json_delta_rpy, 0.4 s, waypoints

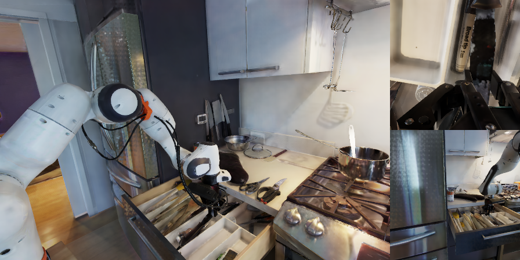R 631 -114 -95, 1 0 -100, 4 100 0, 27. Camera 1 -564 506, 75 61 -25, 62 -78 -8

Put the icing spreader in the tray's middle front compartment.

{"arm": {"position": {"x": -8.1, "y": -3.9, "z": 38.0}, "rotation": {"roll": -0.3, "pitch": 0.4, "yaw": 0.0}, "grip": 0.00}}
